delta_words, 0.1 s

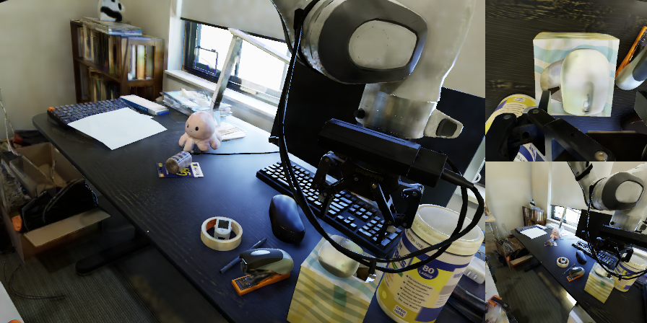R 213 282 406, -1 100 0, -82 0 57, 85. Camera 483, 6 43 90, 99 -15 0

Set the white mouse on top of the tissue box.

R left 15 up 18 near 3 cw 1 open 1
